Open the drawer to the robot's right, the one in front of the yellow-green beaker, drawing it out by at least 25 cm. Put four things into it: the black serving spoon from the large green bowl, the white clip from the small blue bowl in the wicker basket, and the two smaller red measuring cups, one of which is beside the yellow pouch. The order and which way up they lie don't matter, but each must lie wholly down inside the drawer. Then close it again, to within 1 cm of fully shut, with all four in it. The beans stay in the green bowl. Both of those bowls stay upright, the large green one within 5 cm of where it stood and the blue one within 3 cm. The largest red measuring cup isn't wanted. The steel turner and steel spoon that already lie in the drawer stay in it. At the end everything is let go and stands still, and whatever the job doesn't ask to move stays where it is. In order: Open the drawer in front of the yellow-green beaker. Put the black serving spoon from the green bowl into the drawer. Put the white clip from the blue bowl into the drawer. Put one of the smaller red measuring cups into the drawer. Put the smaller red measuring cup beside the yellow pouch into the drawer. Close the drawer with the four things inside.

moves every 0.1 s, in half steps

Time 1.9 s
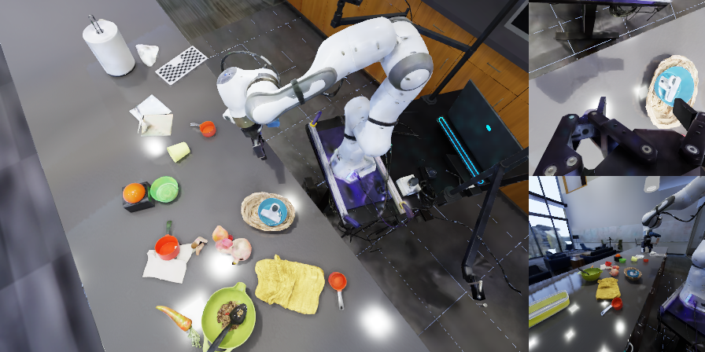C564 R500723378532593483513477403084e594627401

R501508519496506501460
R501516536494512500460
R503534578486524503460
R501546603481534507460
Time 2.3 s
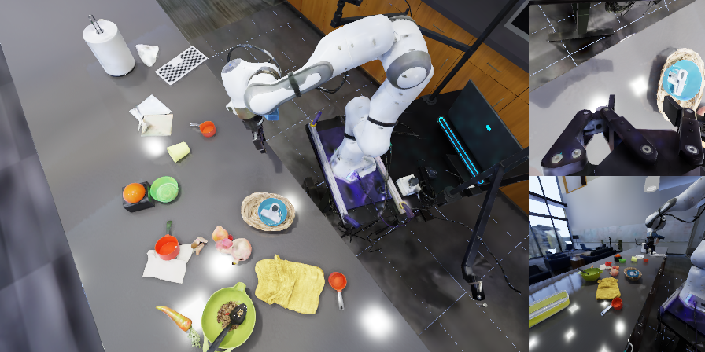C564 R500728390528592473500471404058e594627403

R504554619478536511468
R503552613480536510477
R499550608482536509487
R499554612481534512500
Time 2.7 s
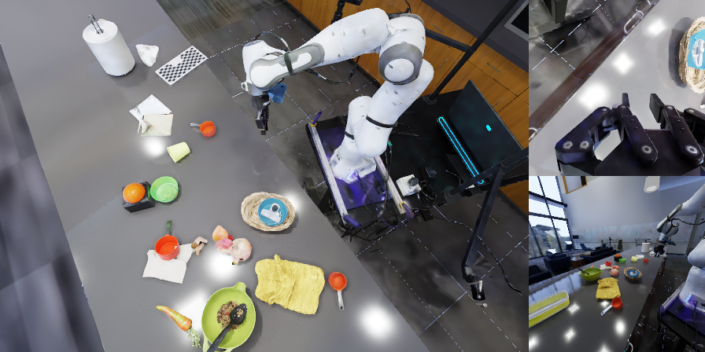C564 R500739415510588454476457413031e594627407

R498556615482534514500
R497554613482536514500
R494556610482534515500
R491560613485534517500
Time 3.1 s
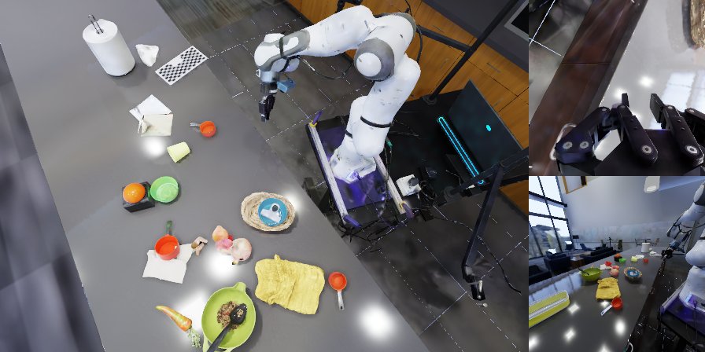C564 R500751440487581443459443428031e582630412

R485566611485536517500
R481568606486536518500
R477574601486534520500
R474580598487536522500
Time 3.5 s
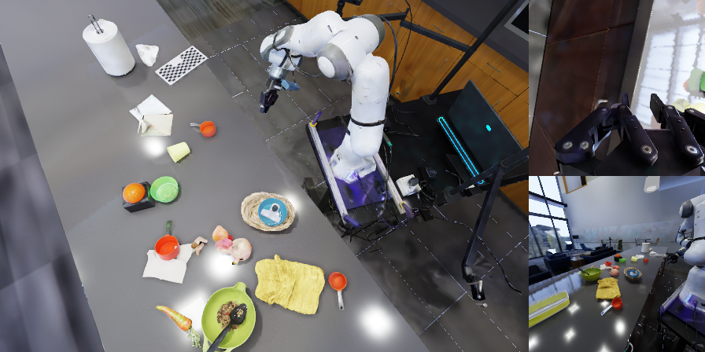C564 R497767463461572443450431448031e562639420

R464590585489536521500
R457600572492534523500
R453594551493528520500
R456586541495526519500
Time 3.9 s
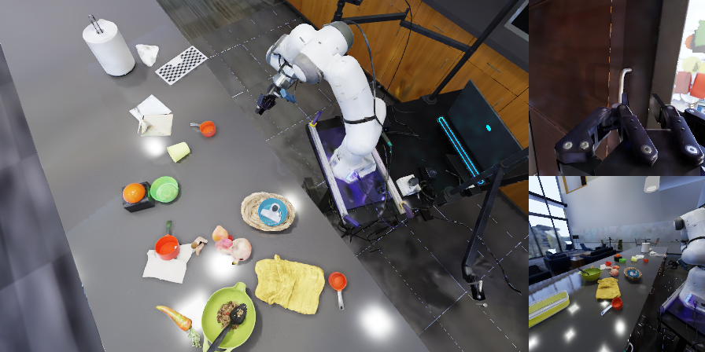C564 R490787477438561451451421465031e547654433

R468554528498518511500
R481530516500510506500
R488506507
R495502504
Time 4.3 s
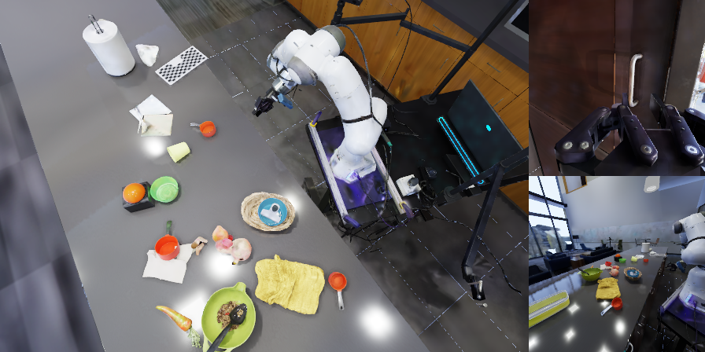C564 R486793479432558455452418468031e544660437

hold
hold
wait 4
R486510492
R474522484
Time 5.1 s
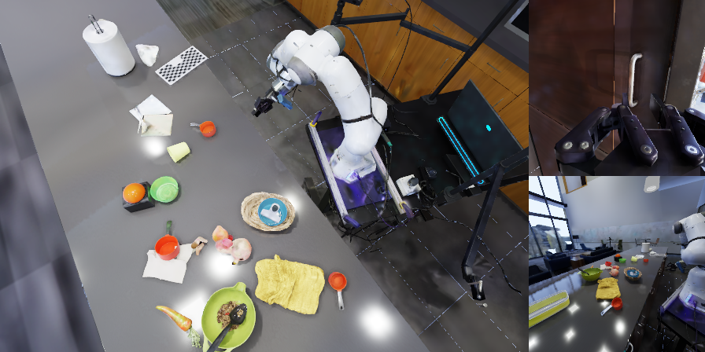C564 R485794479432557455452418468031e543661437

R458538476
R452544471501500502500
R456538474
R464532480
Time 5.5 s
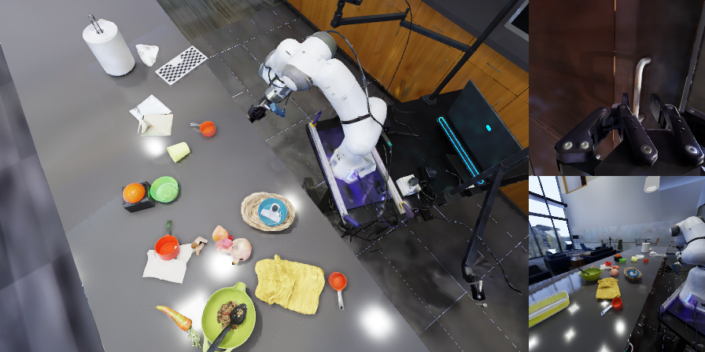C564 R475802473431557455453418468031e538666437

R477518490
R486512492
R497504497499502498468
R498500501500500500468
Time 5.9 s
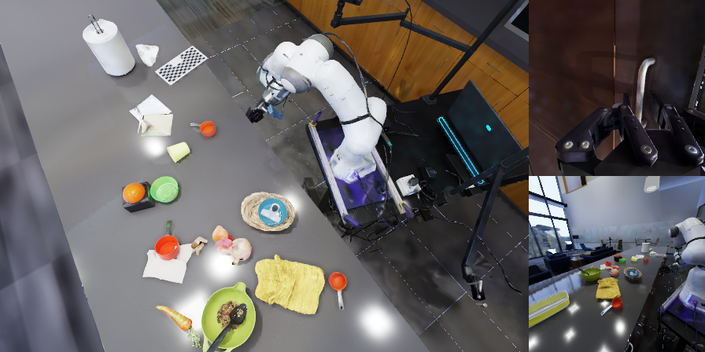C564 R473805471431557455453418469024e537668436

R500500500500500500471
R500500500500500500480
R511500506499500498490
R522500513500500500490
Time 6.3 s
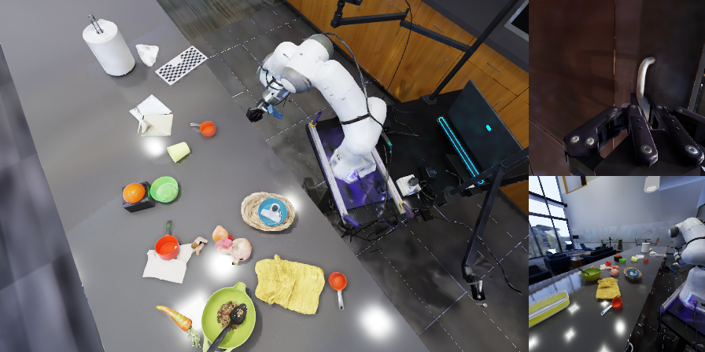C564 R473804472431557455453418468010e537668437

R554500535500500500490
R578500551
R598500563
R601500566
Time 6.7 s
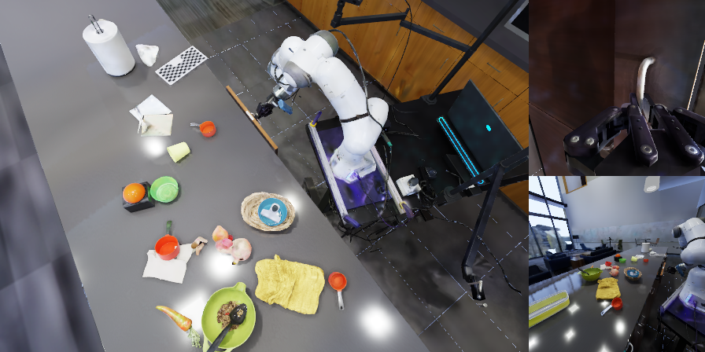C564 R489804482431557455453418469010e541669443

R598502563
R597502561
R597502561
R598502563
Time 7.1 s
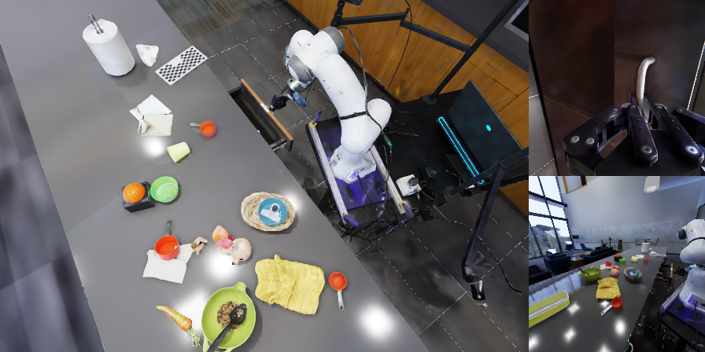C564 R509804496431557455453418469010e547672453

R594502558
R588502554
R568502542
R554502533
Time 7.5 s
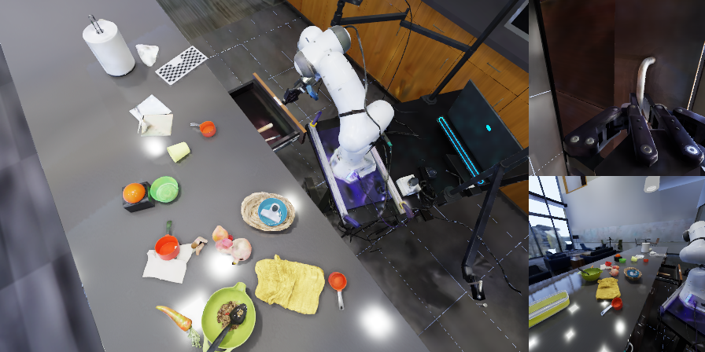C564 R526804507430557456453417469010e554676460

R533502517
R521502509
R510502503499498498519
R504502499499498498519
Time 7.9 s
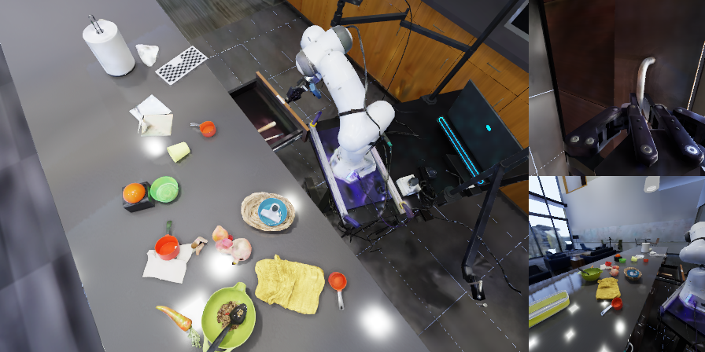C564 R529804509431556455453417469014e555677462

R504502499499498498519
R502500499499500498511
hold
hold
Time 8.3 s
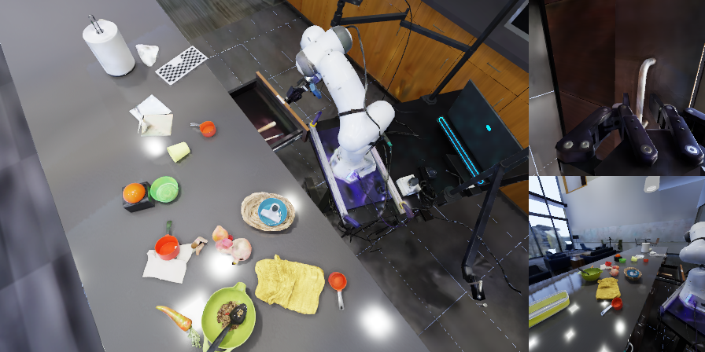C564 R529805509431557455453418469029e555677462

hold
hold
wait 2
R512482508
R526466516
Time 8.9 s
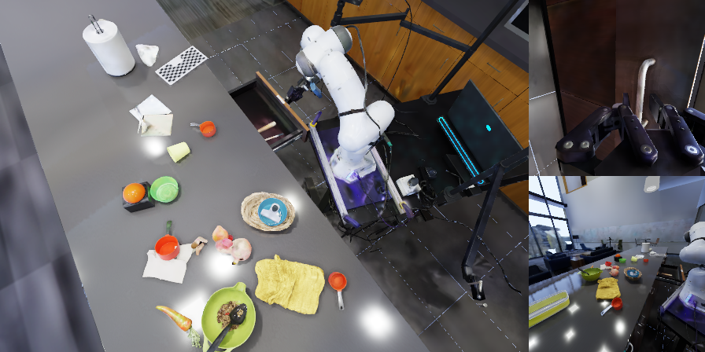C564 R531803510432557455452418469029e556675461

R530422510504494500519
R525396499506486498519
R509374473510480494517
R498374458512478493508
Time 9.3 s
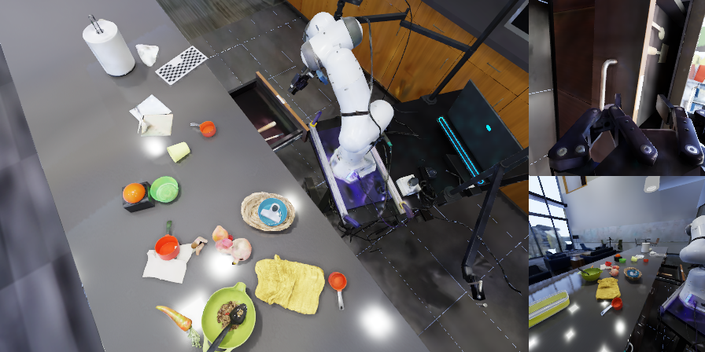C564 R535780508438561451455421458048e560660453

R485390424513476495500
R480406409513476495500
R468430390515476494500
R461442384515478494500
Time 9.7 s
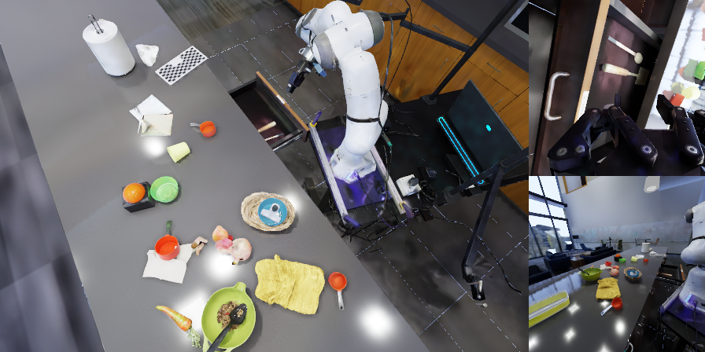C564 R529761488450568447462427443048e568640432

R458454377514478497500
R461460378514480499500
R461466378514482499500
R460468376514480499500
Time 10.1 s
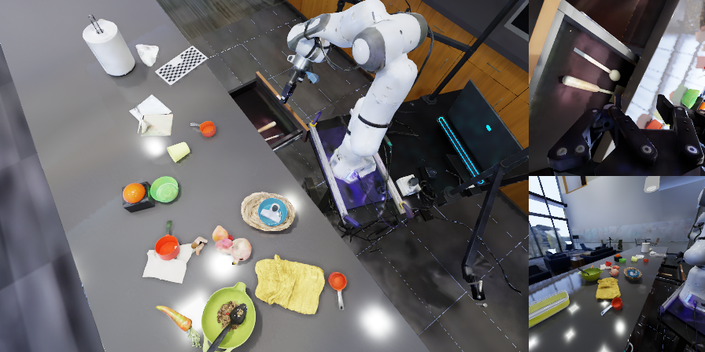C564 R520753461459574446472434430048e591629415

R462470375514480499500
R461474378514480499500
R462476375515480500500
R462478375513482501500
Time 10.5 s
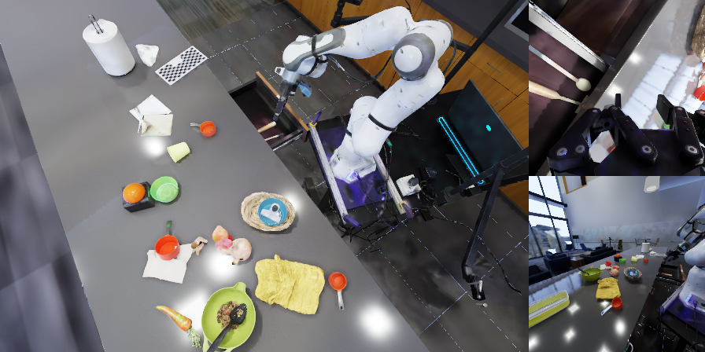C564 R511747434468579448484441421048e612629409

R464480375514482503500
R464480375514480503500
R464482375514482503500
R461484373512482504500
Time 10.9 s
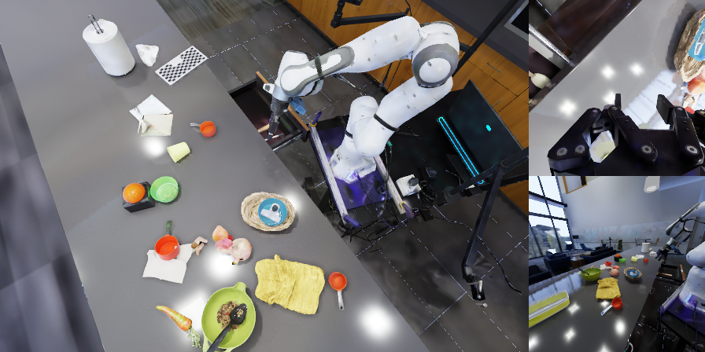C564 R504743406474583451498449414048e619630406

R465488372513482506500
R465488372513482506500
R467488371513482506500
R467488371511482506500
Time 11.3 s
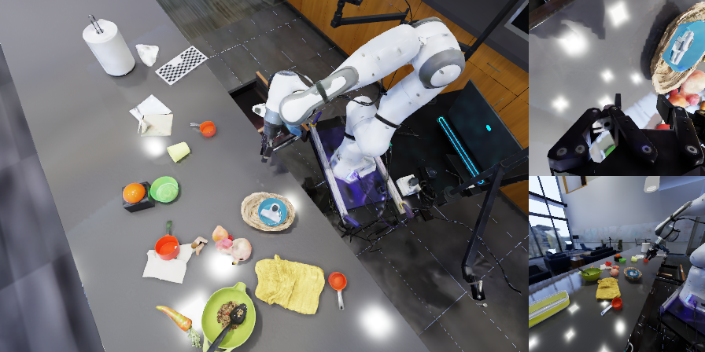C564 R498740378478587455514458411048e616629405

R465492372511482506500
R464494370511482506500
R466496369509484507500
R466496369510484509500
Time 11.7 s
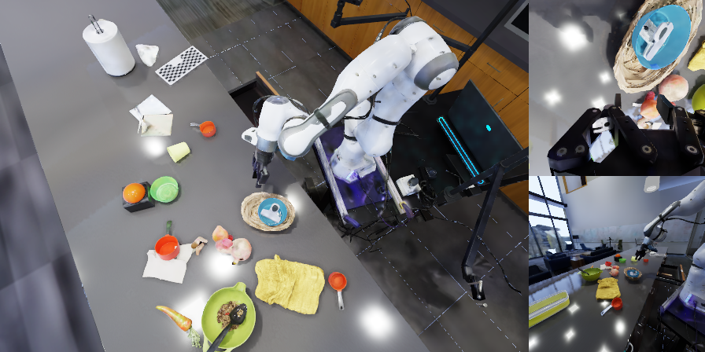C564 R491739350480589459529466411048e605627401

R469500371510482509500
R470500368510482509500
R468502369508482510500
R470502368508484510500
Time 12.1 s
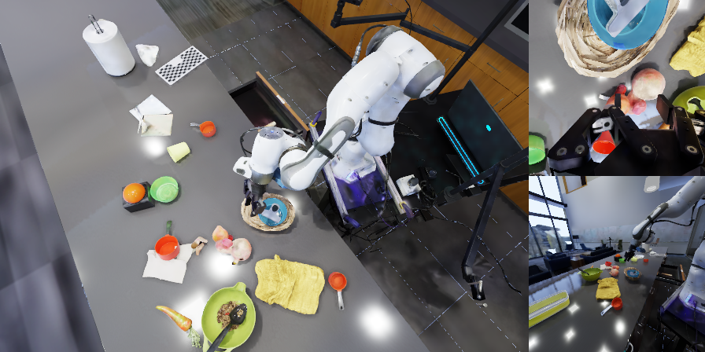C564 R486740321479590462544474414048e591628392

R472502367508484510500
R470502368508482510500
R470504368506484510500
R469504366506484510500
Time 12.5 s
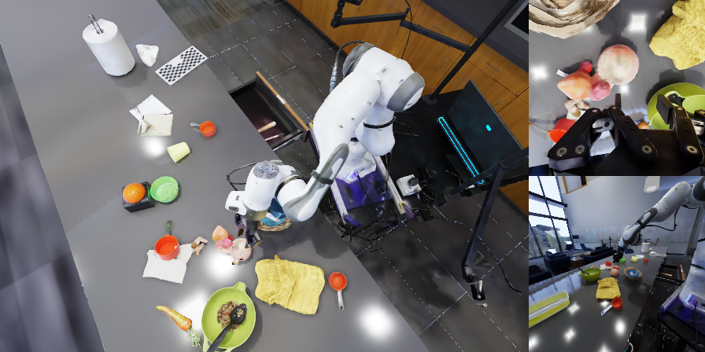C564 R481741293478591464557483420048e576632382

R472504363506482510500
R471502365504484511500
R468502369504484511500
R470502368504484511500
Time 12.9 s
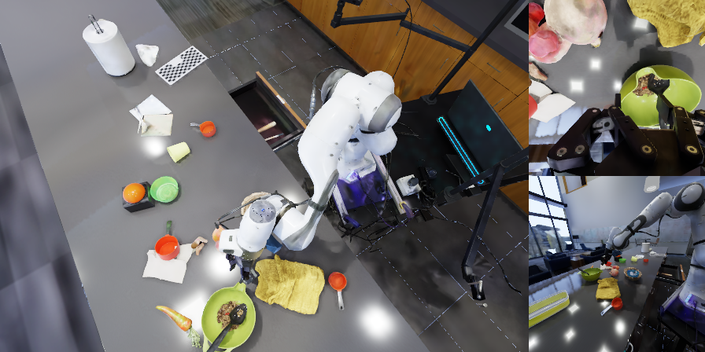C564 R476742264475590464569490428048e563642369

R470502363504484511500
R468502364504484511500
R471502376504486509500
R472500389504488509500
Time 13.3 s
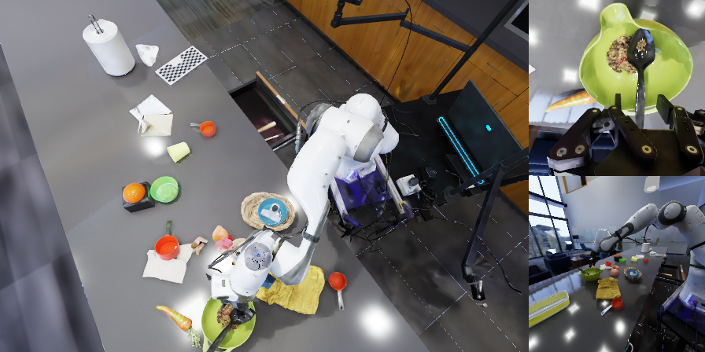C564 R472743236473589463577498437048e555656354

R478498427500492506500
R486498454500494504500
R490496487
R496494495
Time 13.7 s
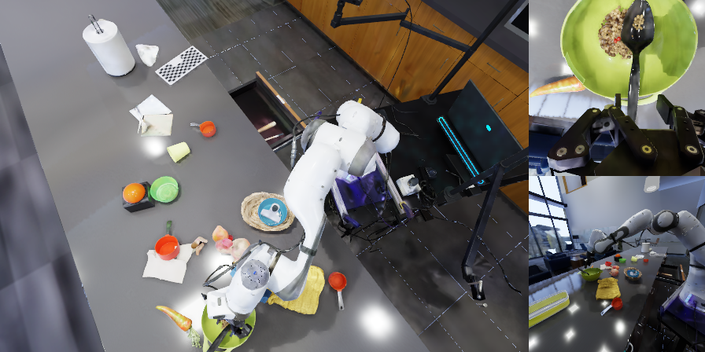C564 R469744228472588463580500440048e553663349

R499496498
hold
hold
hold
hold
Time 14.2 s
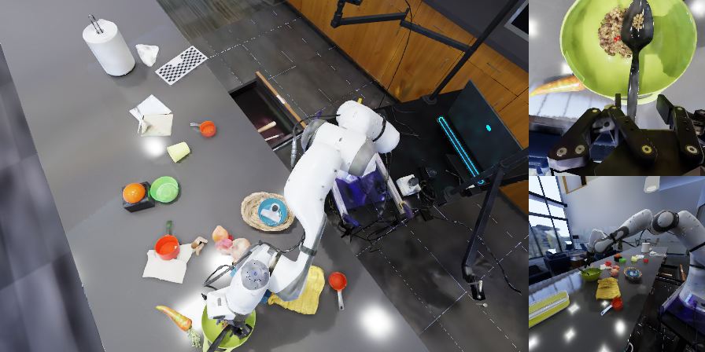C564 R469743228471588463580500440048e553664348

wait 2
R496518495
R493534488
R487556477
R483564472
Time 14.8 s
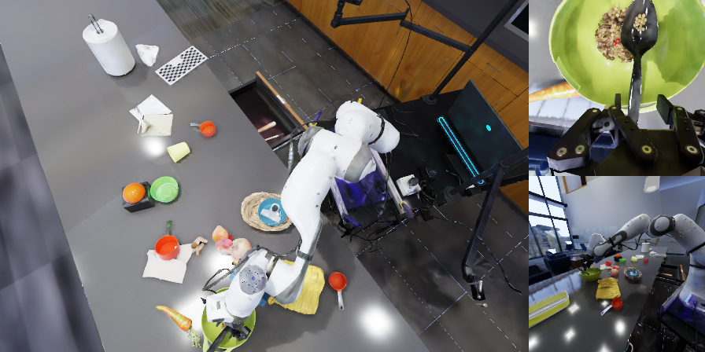C564 R468752225472588463580500440048e551670346

R482558475
R480546478
R487524484
R494514490
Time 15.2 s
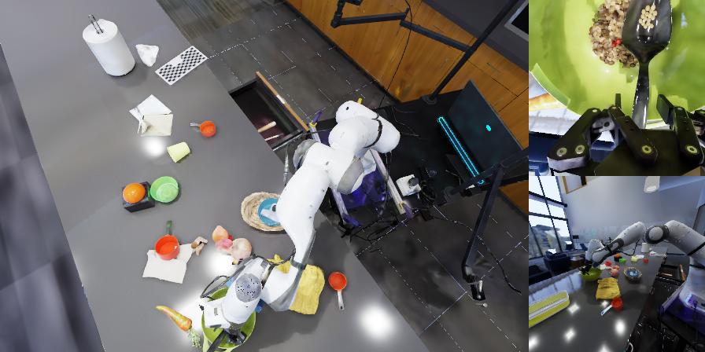C564 R465761222471588462580500440048e548679341

R499502496500500500460
R497498499500500500460
R498498501500500500460
R500502500500500500464
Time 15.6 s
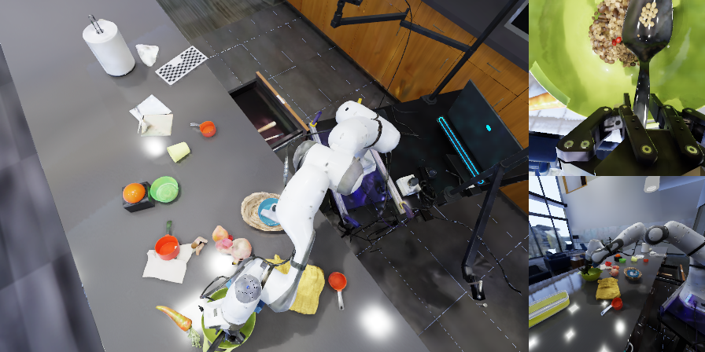C564 R464761221471588463580500440024e548680341

R502490499500500500473
R502480499500500500480
R502446499500500500480
R501424502500500500480
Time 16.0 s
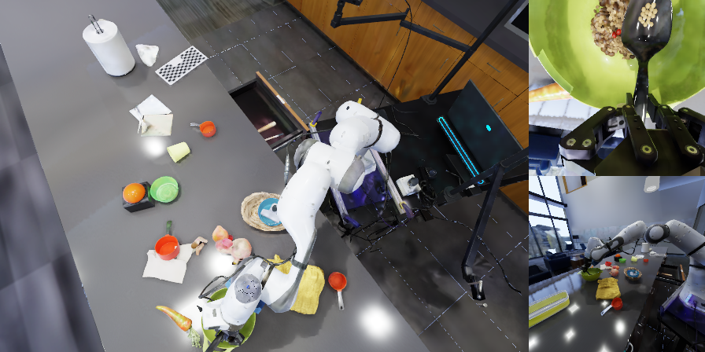C564 R464754221471588462580501439020e549677342

R503402512
R505400519
R505428524
R507460523
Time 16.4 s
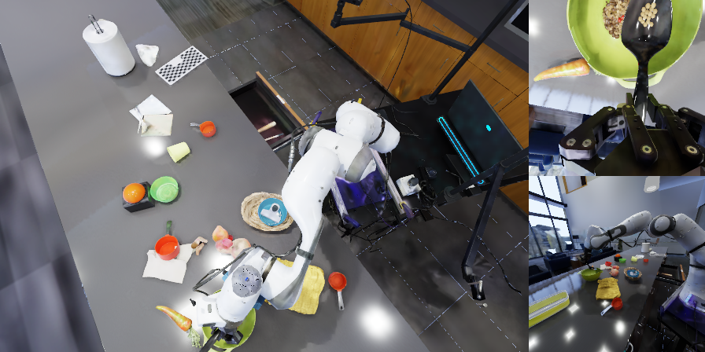C564 R464735225471588463579501439020e551668346

R504492511
hold
hold
hold
hold
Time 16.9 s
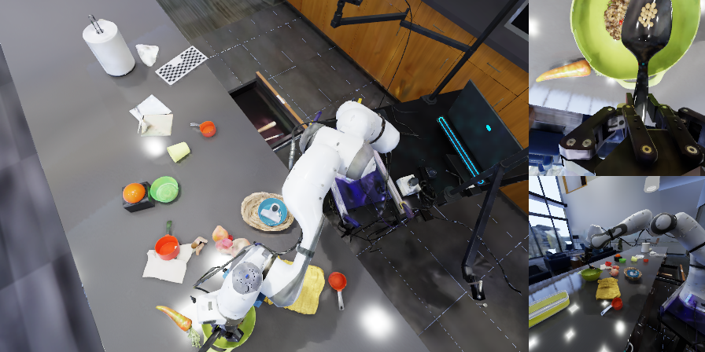C564 R465735226471588463580501439020e552666347

hold
hold
R503500525501504497490
R504500550503506497490
R509498600505510496490
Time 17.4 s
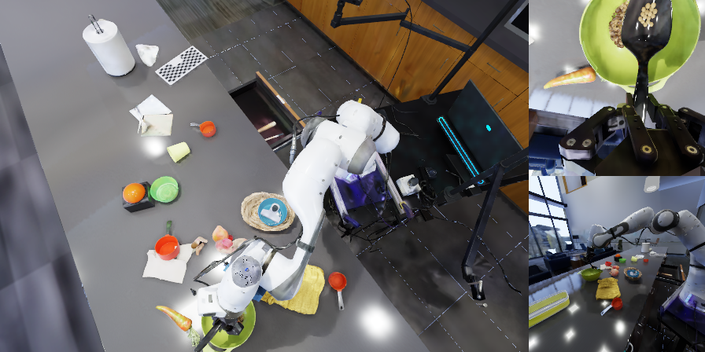C564 R465735233472589465578500437020e553660351

R512498630507514495490
R516500651507516495490
R517500644505516496490
R517504642504516494490
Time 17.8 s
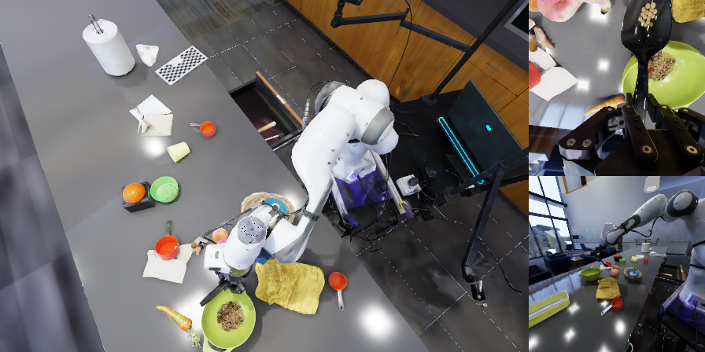C564 R468735263472592472570500428020e562644366

R515502642506516493490
R515498642506516493490
R516498640506516493490
R517500642504516494490
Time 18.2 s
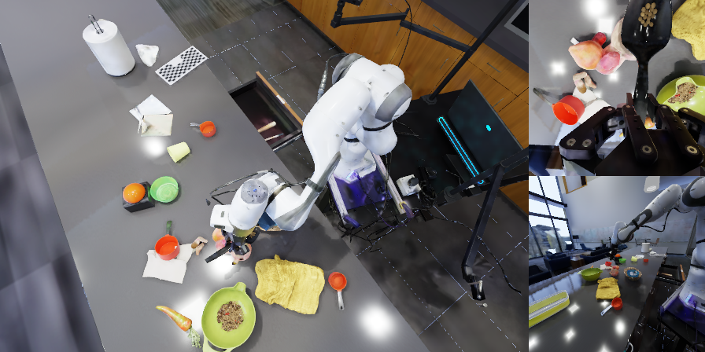C564 R470735294474594480560500420020e572634379

R512500641504516494490
R514500641504514494490
R516500640505514491490
R516500640505516491490
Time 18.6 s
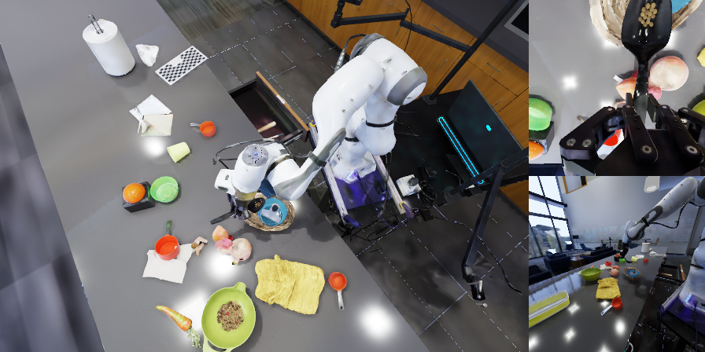C564 R473735324477596487550500413020e583629389

R514500641503516492490
R513504639503516492490
R514506641503516492490
R513504639503514492490
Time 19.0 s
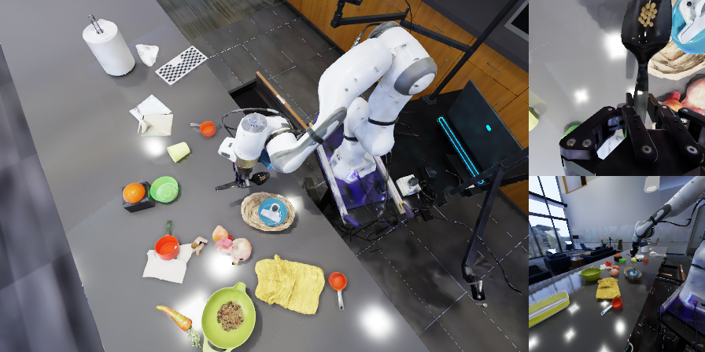C564 R476736355481598492539500408020e591627397

R513506639503514492490
R514506641503516492490
R513508639503516492490
R513510639503514492490
